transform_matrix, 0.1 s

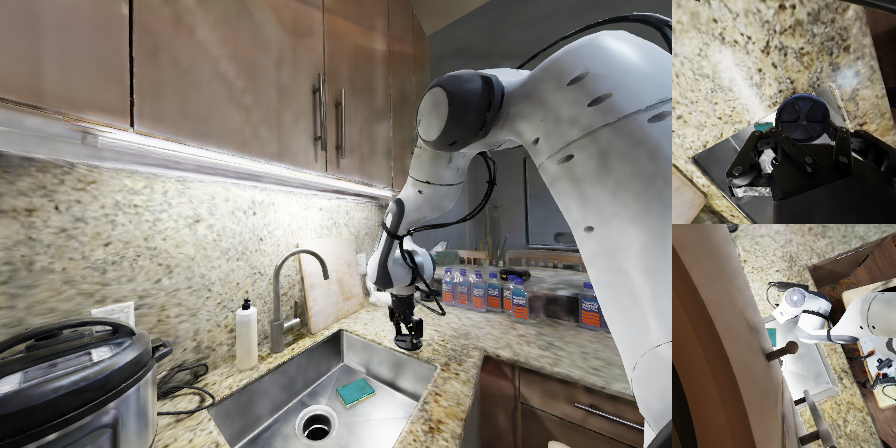R 440 -325 206, -6 -7 -100, -91 41 3, 75. Camera 111 324 587, 70 -71 1, -71 -70 -2
matrix: -0.409 -0.910 -0.062 0.440 -0.908 0.413 -0.069 -0.325 0.089 0.028 -0.996 0.206; gripper: 0.075

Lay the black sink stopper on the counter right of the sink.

matrix: -0.410 -0.909 -0.079 0.447 -0.908 0.415 -0.061 -0.361 0.088 0.046 -0.995 0.205; gripper: 0.035
